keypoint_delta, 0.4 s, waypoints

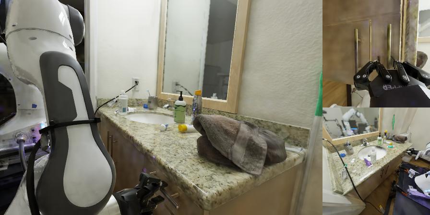R 17 305 425, 65 19 74, 17 -98 10, 42. Camera 208, 1 14 99, 100 -6 0

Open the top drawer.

R502496502510463500497541492
